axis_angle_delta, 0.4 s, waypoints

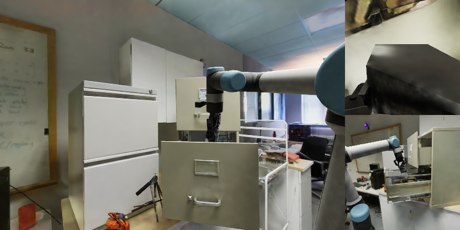R 469 -71 443, 19 -18 -97, 33 -91 23, 51. Camera -12 517 529, 81 -58 1, -58 -81 -2

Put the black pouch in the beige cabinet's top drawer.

position: -0.2 2.0 15.3; rotation: 0.00 -0.76 -0.64 22.1; gripper: 1.2
